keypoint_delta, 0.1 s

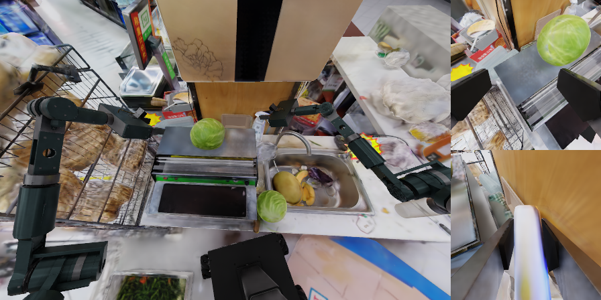R 186 589 559, -69 58 44, 54 0 84, 27. L -292 446 378, 38 79 49, 79 0 -61, 79. Base. Camera 806, -2 86 51, 100 3 0

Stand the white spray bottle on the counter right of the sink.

R500495497515501521486501477 L500500500503500497496500503 B500500500
